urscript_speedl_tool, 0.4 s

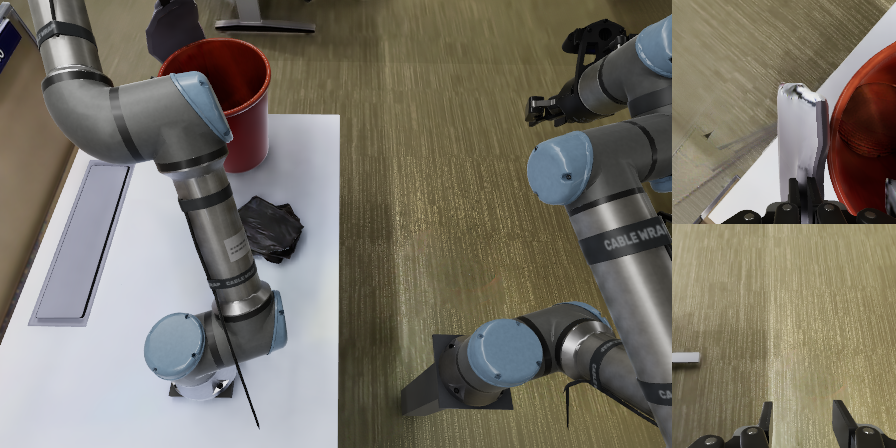R 391 566 530, 2 88 47, 100 -1 -4, 44. L -403 592 926, -2 99 11, 65 9 -76, 9. Camera 1763, 1 88 48, 100 -1 0

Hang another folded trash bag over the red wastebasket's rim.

speedl(in_tool([0.000, 0.000, 0.000, 0.00, 0.00, 0.00]), a=5) # right
rq_move(125) # right
speedl(in_tool([0.002, 0.055, 0.012, -0.09, -0.11, 0.00]), a=5) # left
rq_move(255) # left
